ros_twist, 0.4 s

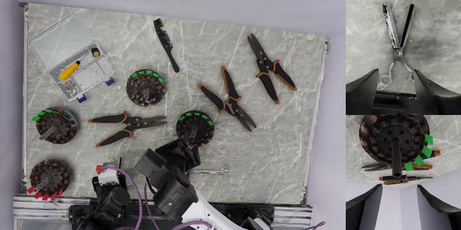R 323 -16 154, 24 -22 -94, 81 58 7, 50. L 140 230 51, 33 4 -94, 12 -99 0, 51. Camera 477 96 804, -10 -8 -99, 5 -100 8

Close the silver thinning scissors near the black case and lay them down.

right_twist: {linear: {x: 0.000, y: 0.000, z: 0.000}, angular: {x: 0.00, y: 0.00, z: 0.00}}
right_gripper: {position: 0.051}
left_twist: {linear: {x: 0.005, y: -0.006, z: -0.030}, angular: {x: -0.03, y: 0.31, z: -0.07}}
left_gripper: {position: 0.052}
